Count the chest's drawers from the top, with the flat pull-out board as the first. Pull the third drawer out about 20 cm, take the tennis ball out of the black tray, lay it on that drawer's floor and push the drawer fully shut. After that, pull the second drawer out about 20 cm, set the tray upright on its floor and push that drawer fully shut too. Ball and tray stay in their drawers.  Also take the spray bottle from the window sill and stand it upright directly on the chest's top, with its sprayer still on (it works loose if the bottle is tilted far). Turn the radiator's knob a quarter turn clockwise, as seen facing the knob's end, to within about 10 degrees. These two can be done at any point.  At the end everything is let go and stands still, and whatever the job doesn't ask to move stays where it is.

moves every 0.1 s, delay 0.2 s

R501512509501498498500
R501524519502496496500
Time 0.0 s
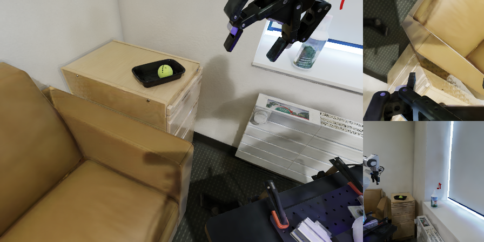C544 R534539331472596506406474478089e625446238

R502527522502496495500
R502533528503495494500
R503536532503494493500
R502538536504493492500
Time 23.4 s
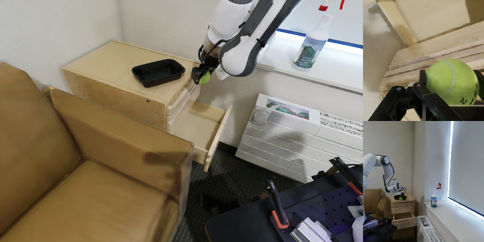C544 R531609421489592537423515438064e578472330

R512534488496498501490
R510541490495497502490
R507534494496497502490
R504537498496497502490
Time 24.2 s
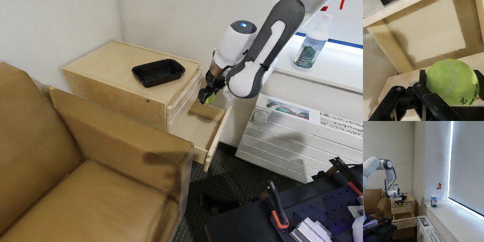C544 R537628415488595529425511434064e580482338

R500540503495497502490
R500544502494497502490
R501536501495497501490
R501539502496498501490
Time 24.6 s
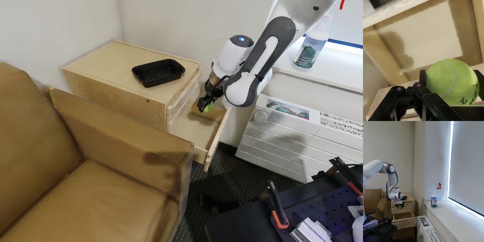C544 R537641415485596524427505432064e584493344

R500541502496498500490
R500546501496498500490
R499537501496498500490
R499539501497499501490
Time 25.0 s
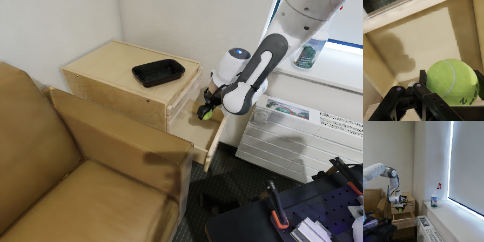C544 R538653415484597520428503430064e586503348

R500541502
R500546502
R500537502
R499539503
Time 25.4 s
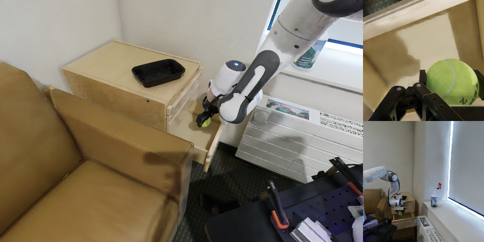C544 R538665415483597518429501430064e587514349

R498541504
R498546504
R498538503
R498541503
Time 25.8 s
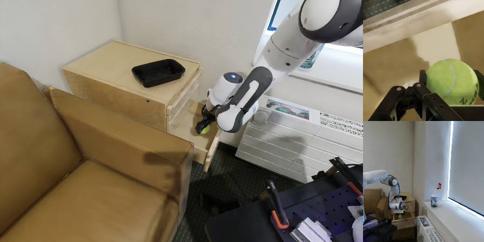C544 R538676415483597518429501430064e587526349

R498543504
R498539504
R499536504
R499533504
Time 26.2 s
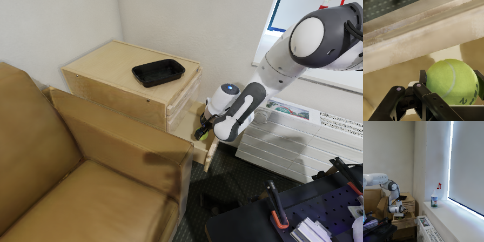C544 R538688414483597518429501429064e587538347

R499524505
R499517505
R499510505498500500525e496513494
R498505505498500500525e495508496
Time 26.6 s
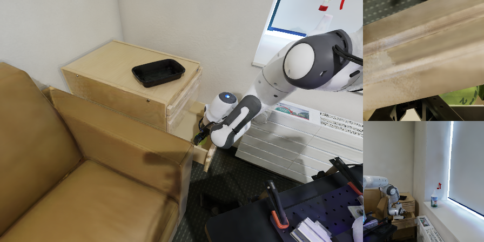C544 R537696414483597518430501429064e587547345

R498502503498500500525
R496501500498500500518
R498502498498501500508
R499503497
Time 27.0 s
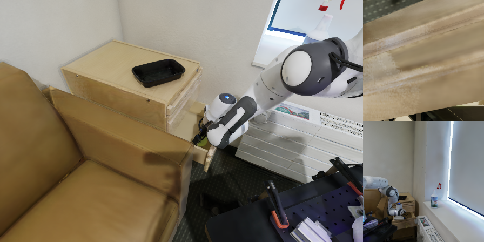C544 R537697416483597519430501429085e587549344

R502485494
R505467492
R512444490499499499500
R520425488
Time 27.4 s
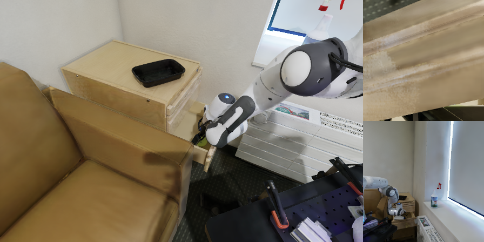C544 R537696416482597518429500429089e586546345

R531414483
R530431481497501499500
R536431475497501499500
R542447469497500500500
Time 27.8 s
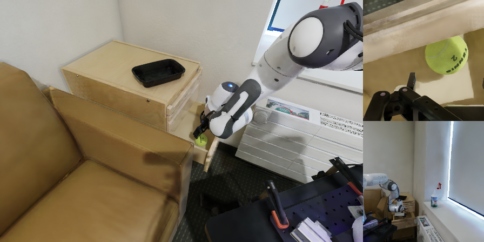C544 R538682417482597519431501428089e587533348

R548458464
R553466461
R542474467
R540480468499498500500
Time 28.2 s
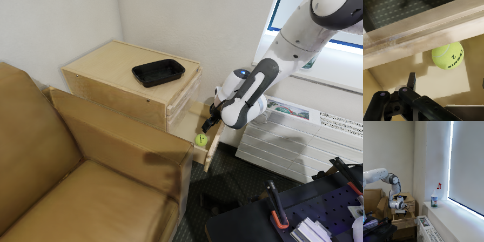C544 R550669412483597516431500428089e592516351

R540484468
R543486467
R535486473
R534496475
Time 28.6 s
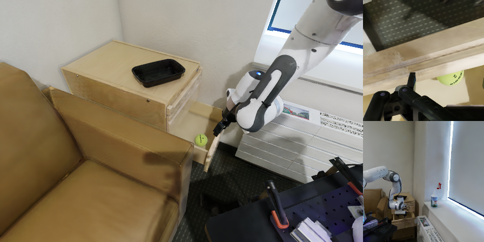C544 R559668406484598515431500427089e596511351

R531505476500498502500
R526507479
R517519484
R508529490
